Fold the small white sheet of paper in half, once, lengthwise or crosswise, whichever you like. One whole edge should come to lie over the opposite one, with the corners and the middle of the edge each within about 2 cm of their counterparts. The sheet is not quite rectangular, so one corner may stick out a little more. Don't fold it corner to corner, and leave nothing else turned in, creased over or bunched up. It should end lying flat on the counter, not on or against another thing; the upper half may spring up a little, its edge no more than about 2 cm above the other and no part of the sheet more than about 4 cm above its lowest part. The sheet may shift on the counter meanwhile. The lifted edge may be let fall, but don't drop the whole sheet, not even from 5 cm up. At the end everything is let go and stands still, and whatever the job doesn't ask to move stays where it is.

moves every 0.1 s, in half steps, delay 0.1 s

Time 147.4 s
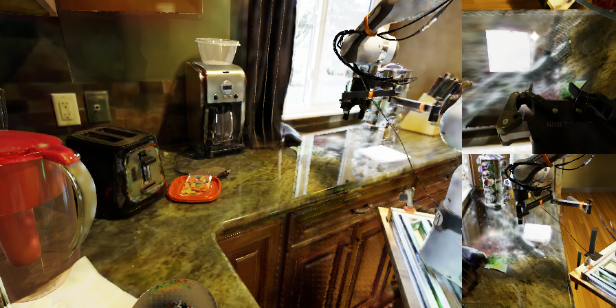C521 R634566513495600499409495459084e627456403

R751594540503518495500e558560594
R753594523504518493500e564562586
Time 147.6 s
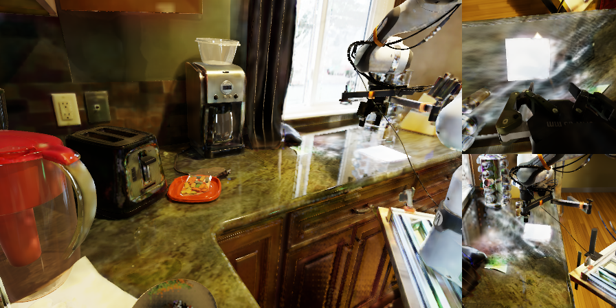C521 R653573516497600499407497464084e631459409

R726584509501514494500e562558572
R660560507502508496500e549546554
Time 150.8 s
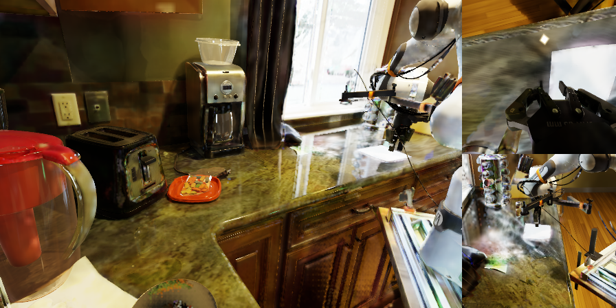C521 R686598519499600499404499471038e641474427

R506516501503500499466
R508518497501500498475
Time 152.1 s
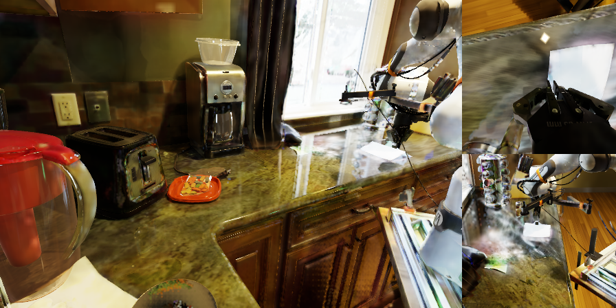C521 R687597520500600500404500471008e641474427

R477404484510500476491
R470374476515502465491
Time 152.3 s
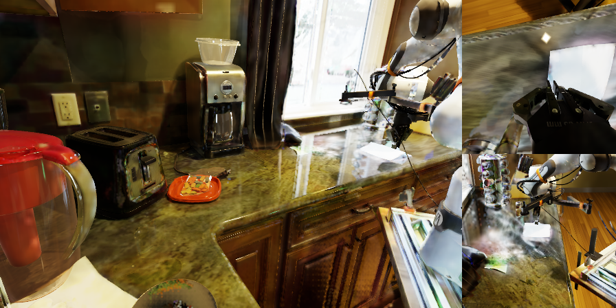C521 R687595521502600501405503469008e640473426

R462364465522504457491
R454368454524504456491
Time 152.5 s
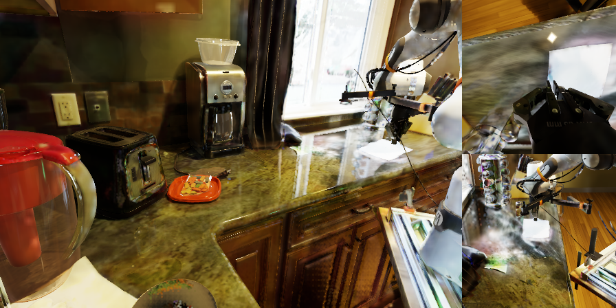C521 R686587523512599505406513469008e637469422

R441394443527504455491
R433420437528504458491
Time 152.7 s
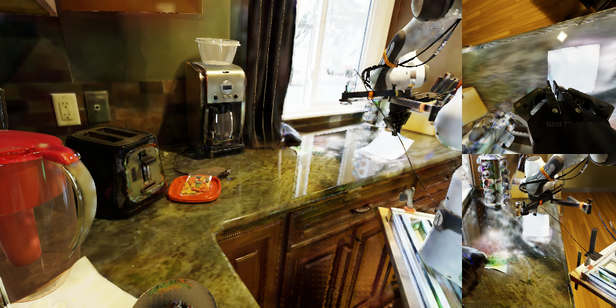C521 R684578522525596511409527469008e632463415

R422462433528504458491
R412496431529504461491
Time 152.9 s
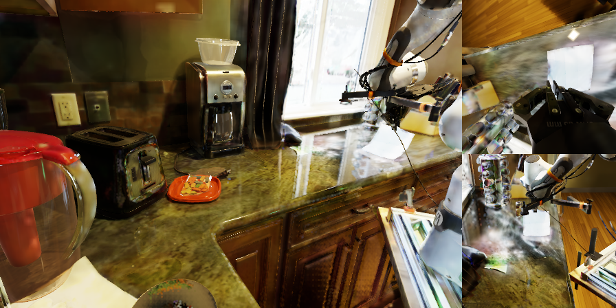C521 R680572520538591516413541471008e629458408

R412530435527502469491
R416550440524502474491
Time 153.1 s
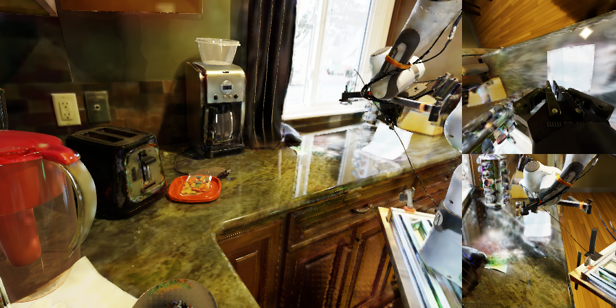C521 R674571516549585521419553474008e627456404

R433550450520502483491
R447546459514502489491
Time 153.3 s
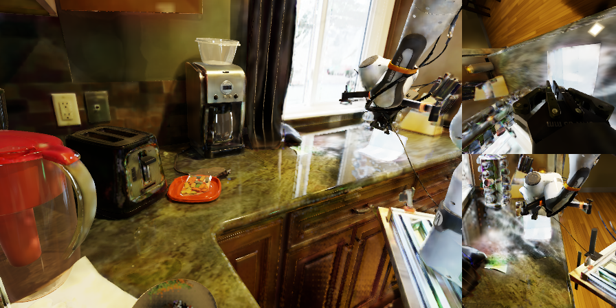C521 R668576512555579526424561476008e625455402

R460540469513504493491
R469536473510504494491
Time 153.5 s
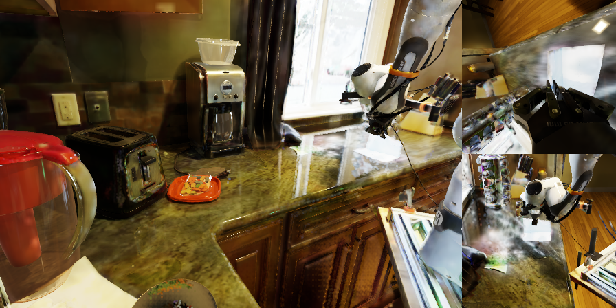C521 R664579510557577528426563478008e623456402

R474534476507504495491
R478528478506502496491
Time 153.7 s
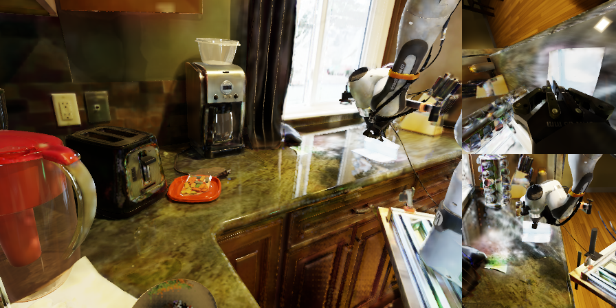C521 R662582509558576529427565479008e622456403

R485518481506502496491
R487514482
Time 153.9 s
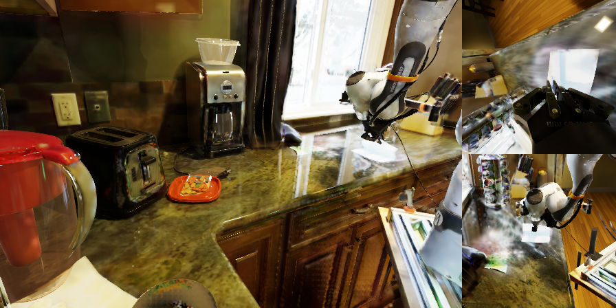C521 R660584508559575530427566480008e620457404

R487512482
R486512484
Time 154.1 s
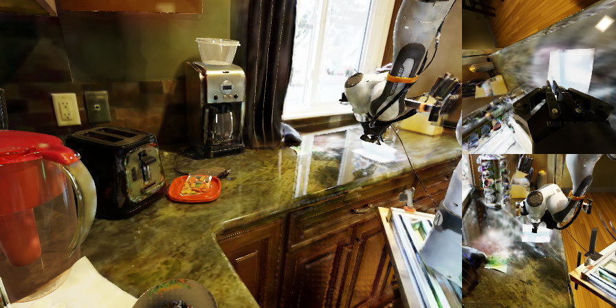C521 R659585507559575530427566480008e620457404

R484512483
R484514483
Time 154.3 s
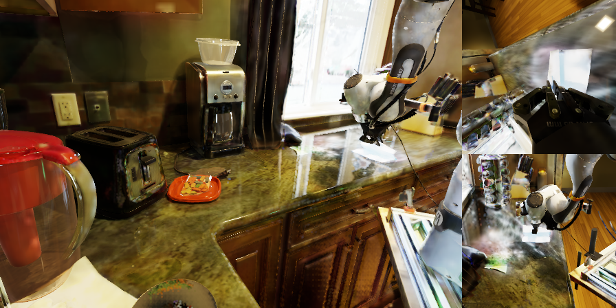C521 R658586507560575530427566480008e619457405

R488510485
R490506484
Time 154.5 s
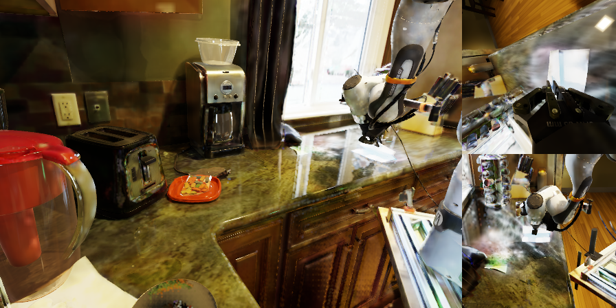C521 R658587507560575530428566480008e619457405

R493504487
R495502488
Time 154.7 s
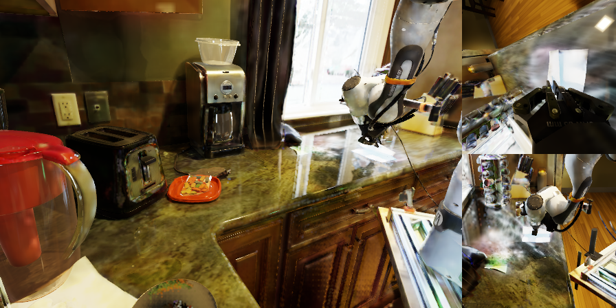C521 R657587506560574530428566480008e619458405

R495502488
R495500488
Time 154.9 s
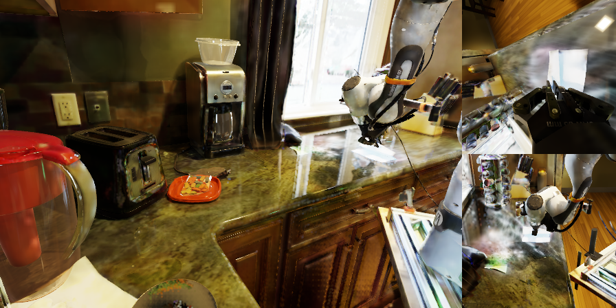C521 R657587506560574530428566480008e619458405

R495500488
R498498490
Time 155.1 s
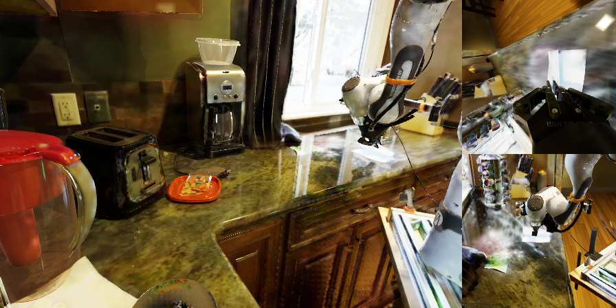C521 R657588506560574530428566481008e619458405

R499496493
R502494496
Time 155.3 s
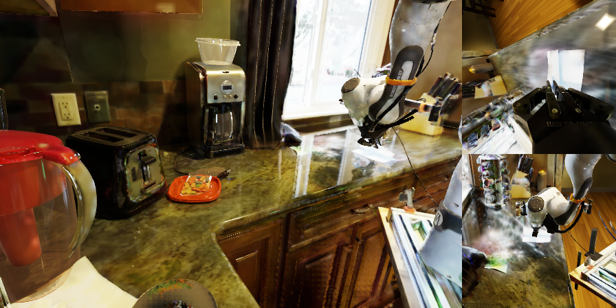C521 R657588505560574531428567482008e618457405

R501494498
R501494498
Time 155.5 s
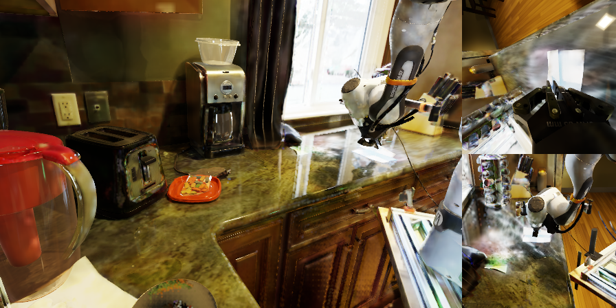C521 R657588505560574531428567482008e618457405

R499496497
R499496497
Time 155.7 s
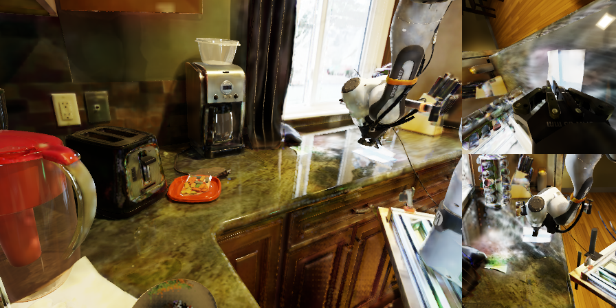C521 R657588505560574531428567482008e618457405

hold
hold
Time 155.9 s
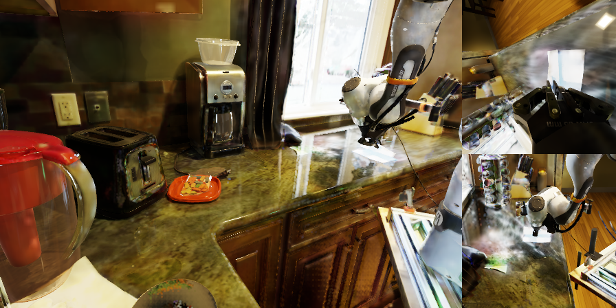C521 R657587505560574531427566482008e619457404

hold
R500502500498500499523
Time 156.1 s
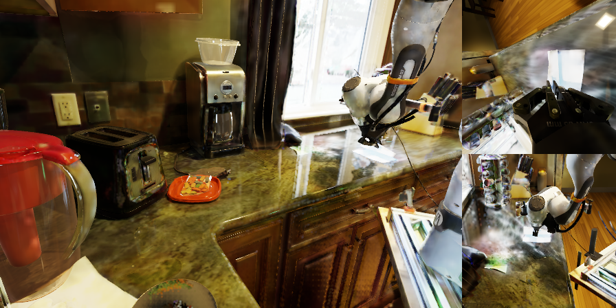C521 R657587505560574531427566482008e619457404

R500502500498500499523
R499502502498500499522
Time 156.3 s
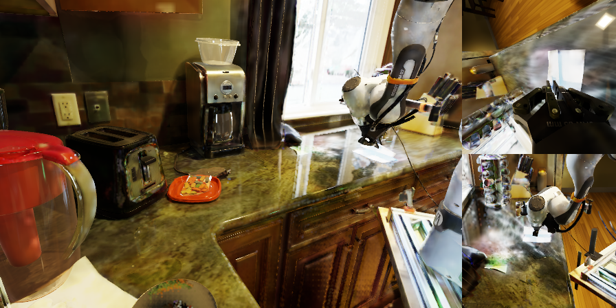C521 R657587505560574531427566482013e619457404

R499502502497500501514
R499502502497500501506
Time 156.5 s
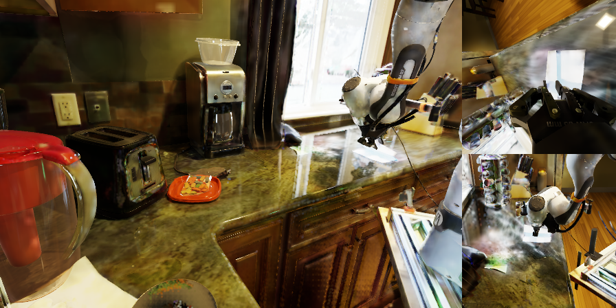C521 R657587505560574531427567482029e619457404

hold
hold
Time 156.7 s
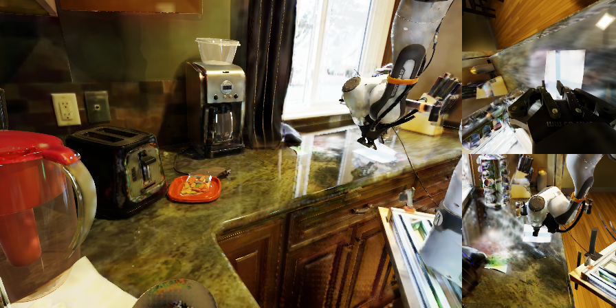C521 R657587505560574531427567482032e619457404

hold
hold
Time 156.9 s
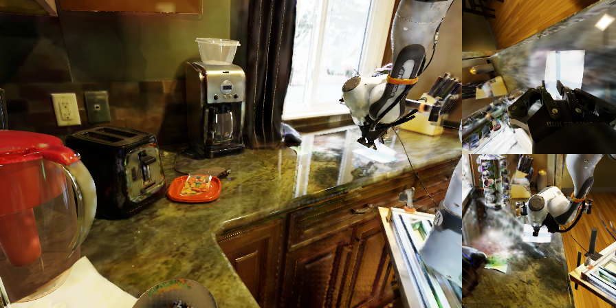C521 R657587505560574530427566482032e619457404

hold
R500500504
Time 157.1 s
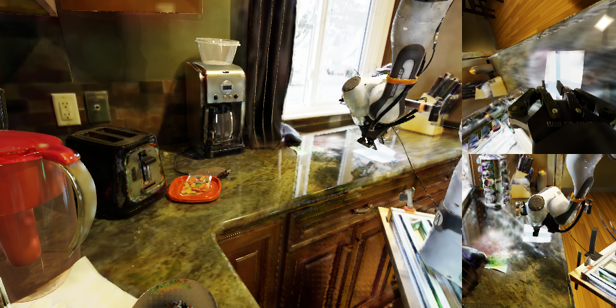C521 R657587504560574530427566482032e619457404

R500500504
R482490495501500498516
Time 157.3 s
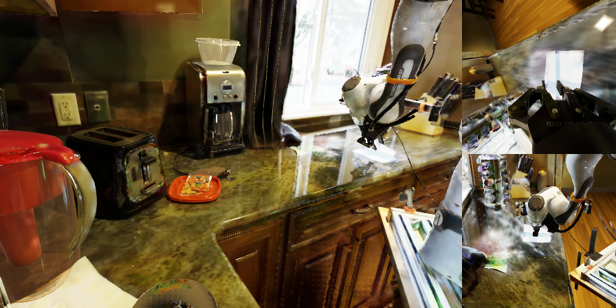C521 R657587505560574530427566481032e619457404

R465482485501500498516
R447466476502500501535
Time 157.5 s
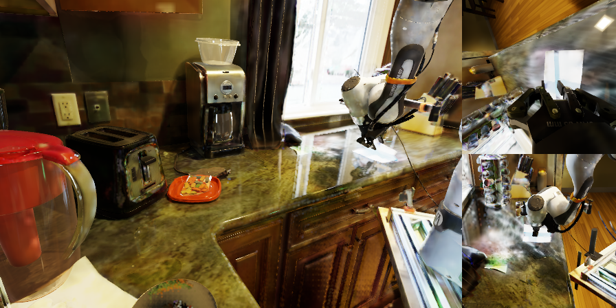C521 R656587505560574530428566481038e619457404

R435450465502500501527
R436438459501500503534
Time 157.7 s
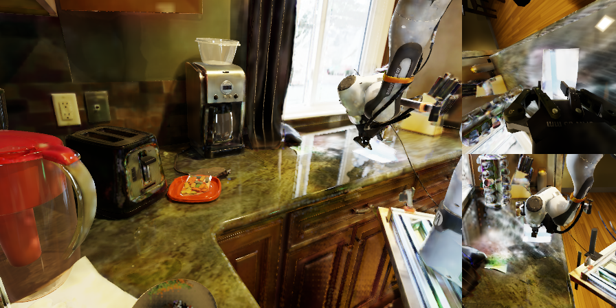C521 R652585504561573530428567481054e619456402

R442432455501500503526
R464450461500500504517
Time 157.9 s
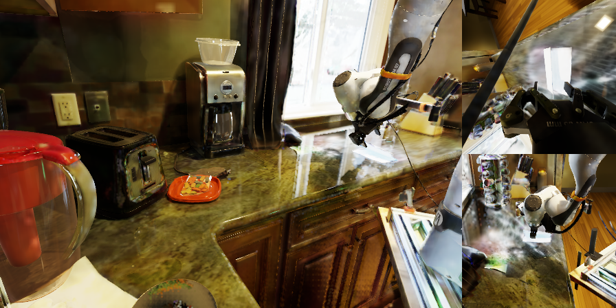C521 R647581503561573530429568482071e620454398

R480470468500500504509
R495490475
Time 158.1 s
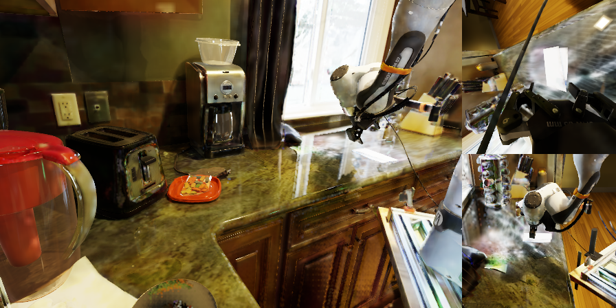C521 R644576501561573531428567482084e623452394

R499500479
R499504484
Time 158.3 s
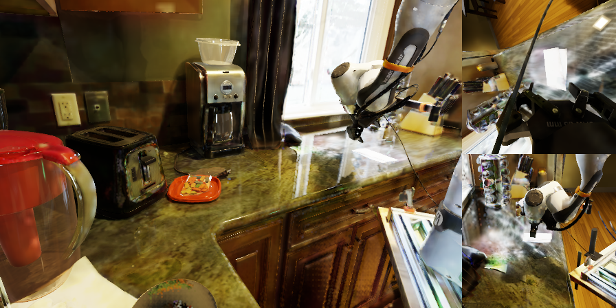C521 R644575500560574531428567482084e623452392

R500504487
R498502490
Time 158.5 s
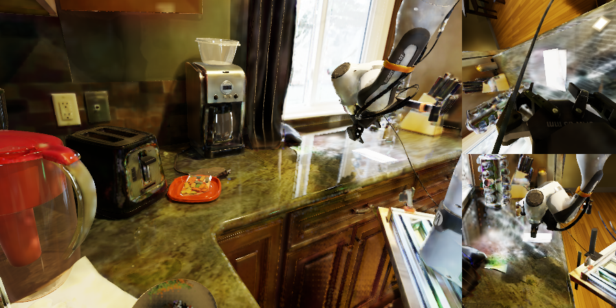C521 R644576500560574530428567482084e624451392

R499498493
R497498496
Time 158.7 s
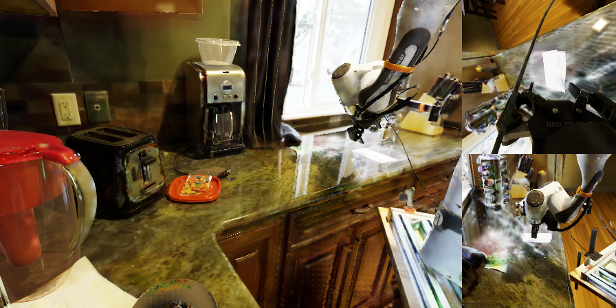C521 R644576499560574530428566482084e624451392

hold
hold
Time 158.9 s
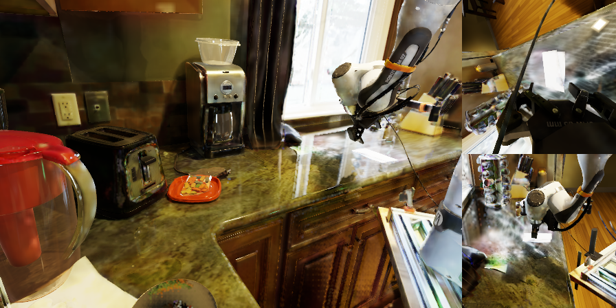C521 R644576498560574530427566482084e624451391

hold
hold
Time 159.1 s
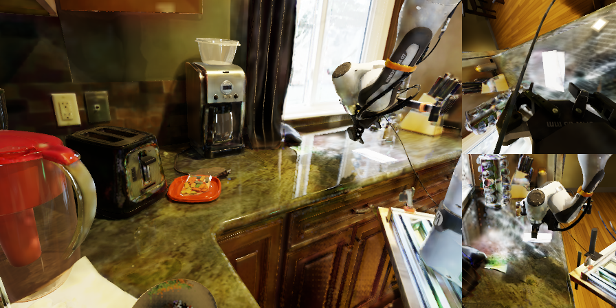C521 R643576498560574530427566482084e624451391

hold
hold
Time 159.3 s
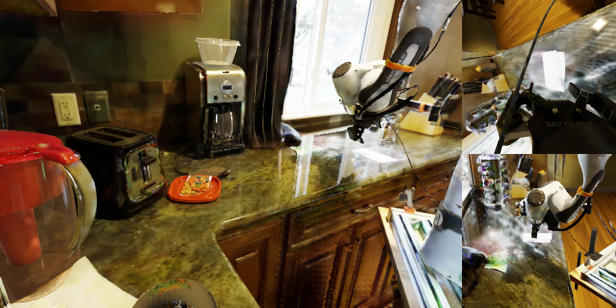C521 R644576498560574530427566482084e624451391

hold
hold
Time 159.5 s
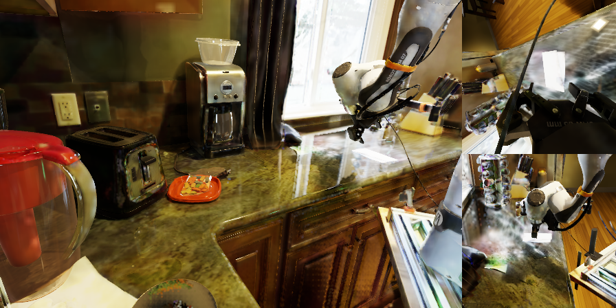C521 R644576498560574530427566482084e624451391

hold
hold
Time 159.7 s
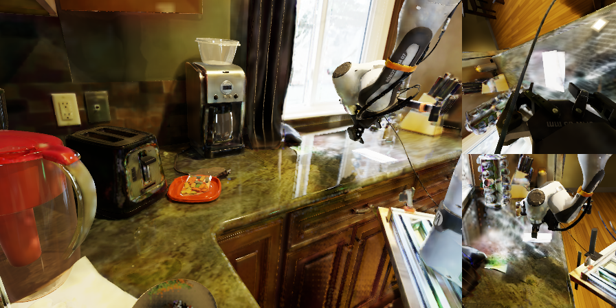C521 R644576498560574530427566482084e624451391

hold
hold
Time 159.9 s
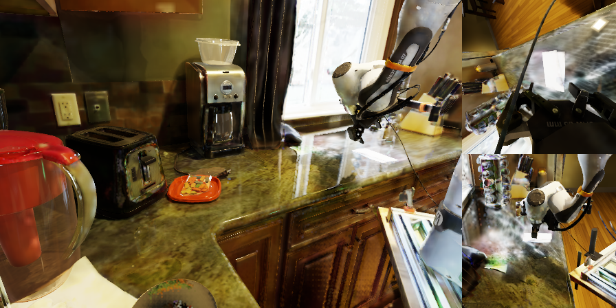C521 R644576498560574530427566482084e624451391

hold
hold
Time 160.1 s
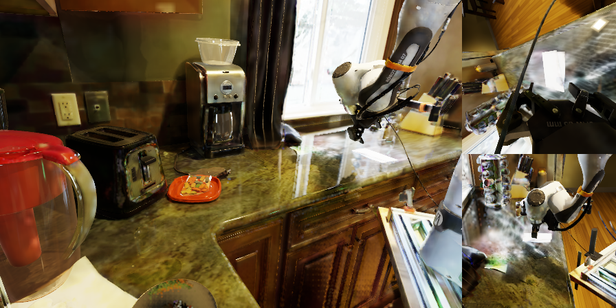C521 R644576498560574530427566482084e624451391

hold
hold
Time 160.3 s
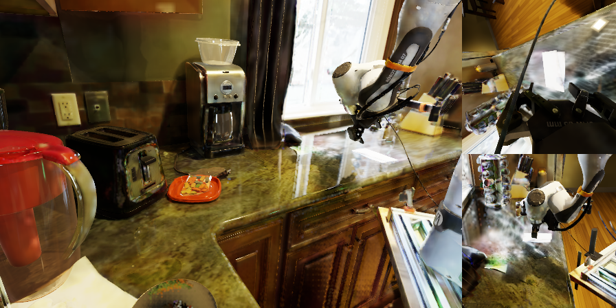C521 R644576498560574530427566482084e624451391

done
